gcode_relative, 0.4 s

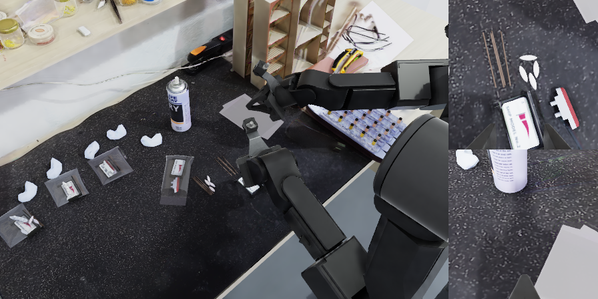R 510 -16 103, 70 39 -59, 48 -88 -1, 0. L 382 113 85, 60 -26 -75, -35 -93 3, 31. Camera -66 626 920, 48 -45 -75, -69 -72 0

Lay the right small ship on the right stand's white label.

T1 G91 G1 X-18.6 Y-43.6 Z8.6 A0.4 B-0.6 C-5.2 S0.0
T2 G91 G1 X-22.3 Y-41.2 Z-1.8 A2.2 B3.3 C6.9 S31.2
